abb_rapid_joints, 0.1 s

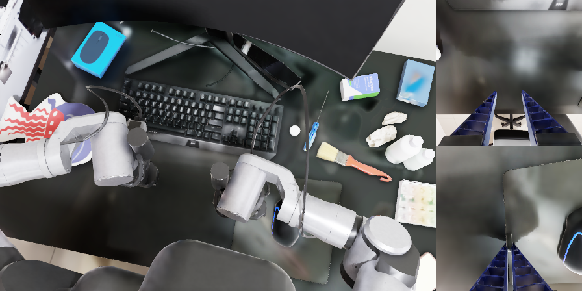R joints -59 -27 71 -97 -57 86 -13, 262 -36 21, 0 -1 -100, 7 -100 1, 8. L joints -40 65 -46 -126 66 90 20, 261 216 107, 1 -1 -100, 10 -99 1, 45. Camera 142 -13 1121, 24 6 -97, 26 -97 0
T_ROB_R: MoveAbsJ [-59.4,-27.0,71.0,-96.9,-56.6,86.0,-13.0], vmax, fine, tool0;
T_ROB_R: g_MoveTo 8.2;
T_ROB_L: MoveAbsJ [-40.2,64.8,-45.9,-125.8,66.1,90.1,19.6], vmax, fine, tool0;
T_ROB_L: g_MoveTo 44.9;

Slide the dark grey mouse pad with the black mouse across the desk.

T_ROB_R: MoveAbsJ [-60.4,-24.0,71.3,-95.0,-56.4,86.1,-13.1], vmax, fine, tool0;
T_ROB_R: g_MoveTo 0.0;
T_ROB_L: g_MoveTo 44.6;
